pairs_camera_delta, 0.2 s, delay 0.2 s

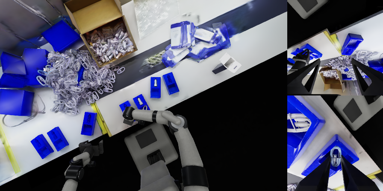R -95 159 1041, -1 10 99, -33 94 -10, 27. L -308 294 877, -1 -28 96, -100 2 0, 89. Camera 1079, 0 -11 -99

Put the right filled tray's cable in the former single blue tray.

R: position x=+0 y=+2 z=+5 rotation rx=-0.1 ry=+0.1 rz=+0.0 grip=-5 | L: position x=+0 y=+0 z=+0 rotation rx=+0.1 ry=-0.1 rz=+0.1 grip=+1
